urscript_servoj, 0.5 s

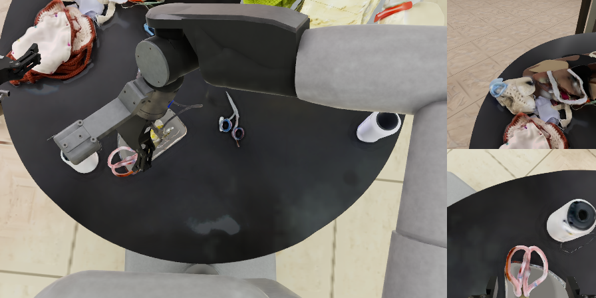R joints 102 10 -116 -90 56 17 49, 291 125 116, -28 37 -89, 79 61 0, 70. L joints 19 49 -13 -126 -59 47 13, 457 318 154, 82 -12 -56, -15 -99 -1, 70. Camera 141 -15 841, 20 -4 -98, 0 -100 4
servoj([1.7739, 0.1671, -2.0233, -1.5737, 0.9715, 0.3026, 0.8572]) # right
rq_move(2) # right
servoj([0.3315, 0.8481, -0.2196, -2.1921, -1.0238, 0.8118, 0.2310]) # left
rq_move(0) # left

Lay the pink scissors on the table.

servoj([1.6377, 0.1111, -2.0146, -1.5134, 0.9069, 0.2990, 0.8254]) # right
rq_move(0) # right
